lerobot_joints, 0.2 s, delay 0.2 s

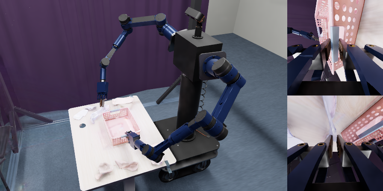R joints -23 51 -63 -39 -31 -42, 592 -218 86, 24 61 -75, -71 64 29, 8. L joints 42 59 -50 -8 -51 45, 499 157 76, 9 -89 -45, -1 45 -89, 17. Camera 774 1242 1159, -28 -78 -56, -94 34 0
{"right_j1.pos": -23.1, "right_j2.pos": 51.5, "right_j3.pos": -63.4, "right_j4.pos": -38.7, "right_j5.pos": -30.9, "right_j6.pos": -42.1, "right_grip.pos": 11, "left_j1.pos": 42.1, "left_j2.pos": 59.3, "left_j3.pos": -49.8, "left_j4.pos": -7.6, "left_j5.pos": -50.6, "left_j6.pos": 44.7, "left_grip.pos": 22}

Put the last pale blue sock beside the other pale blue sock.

{"right_j1.pos": -25.5, "right_j2.pos": 58.4, "right_j3.pos": -45.6, "right_j4.pos": -29.3, "right_j5.pos": -38.4, "right_j6.pos": -54.4, "right_grip.pos": 0, "left_j1.pos": 42.0, "left_j2.pos": 59.8, "left_j3.pos": -48.5, "left_j4.pos": -7.5, "left_j5.pos": -52.0, "left_j6.pos": 44.5, "left_grip.pos": 16}
